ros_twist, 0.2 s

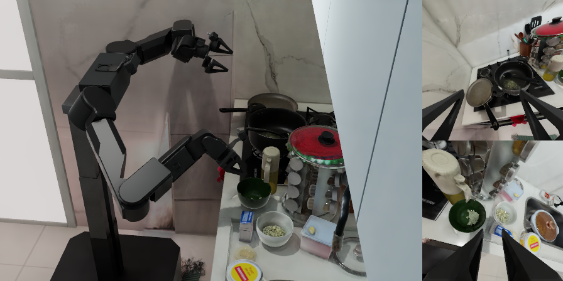R 509 -251 192, 71 -3 -70, 28 -90 33, 33. L 423 221 374, 94 0 -35, -12 -94 -31, 99. Camera 538 -1553 1206, -8 82 -56, 99 10 0

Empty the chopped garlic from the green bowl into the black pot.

right_twist: {linear: {x: 0.044, y: -0.005, z: -0.082}, angular: {x: 0.54, y: 0.26, z: -0.36}}
right_gripper: {position: 0.033}
left_twist: {linear: {x: 0.000, y: 0.000, z: 0.000}, angular: {x: 0.00, y: 0.00, z: 0.00}}
left_gripper: {position: 0.099}
